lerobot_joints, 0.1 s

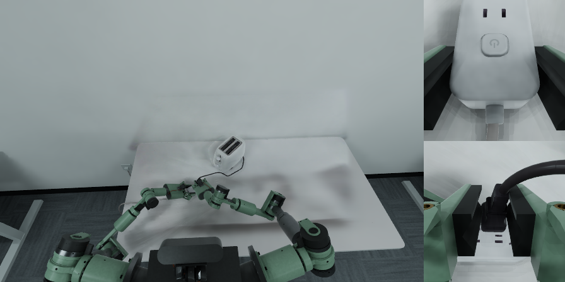R joints 145 -90 -136 -95 7 87 42, 517 1 94, 73 26 -63, 43 -89 13, 18. L joints 63 93 -61 -92 -32 60 17, 495 44 21, 33 -69 -64, -90 -43 -1, 49. Camera -129 -35 1272, 64 -4 -77, -5 -100 2
{"right_j1.pos": 144.5, "right_j2.pos": -90.4, "right_j3.pos": -135.9, "right_j4.pos": -94.9, "right_j5.pos": 6.9, "right_j6.pos": 87.3, "right_j7.pos": 41.6, "right_grip.pos": 23, "left_j1.pos": 63.3, "left_j2.pos": 93.0, "left_j3.pos": -61.5, "left_j4.pos": -91.7, "left_j5.pos": -32.2, "left_j6.pos": 60.1, "left_j7.pos": 16.8, "left_grip.pos": 64}

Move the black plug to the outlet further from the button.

{"right_j1.pos": 144.4, "right_j2.pos": -90.1, "right_j3.pos": -136.5, "right_j4.pos": -95.2, "right_j5.pos": 6.2, "right_j6.pos": 87.3, "right_j7.pos": 41.6, "right_grip.pos": 5, "left_j1.pos": 63.3, "left_j2.pos": 93.0, "left_j3.pos": -61.5, "left_j4.pos": -91.7, "left_j5.pos": -32.2, "left_j6.pos": 60.1, "left_j7.pos": 16.8, "left_grip.pos": 49}
